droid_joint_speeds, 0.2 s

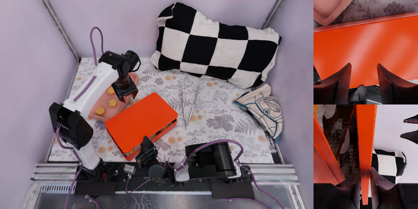R joints 93 118 37 70 57 -79, 134 83 93, 80 60 -9, 10 2 99, 16. L joints -26 102 102 -82 -10 -56, 302 158 195, 22 11 -97, 50 -87 1, 40. Camera -123 11 857, 51 2 -86, 1 -100 -2

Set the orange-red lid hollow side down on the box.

[0.00, 0.01, 0.01, 0.03, 0.02, 0.00, 1.00, 0.00, 0.00, 0.00, 0.00, 0.00, 0.00, 0.56]
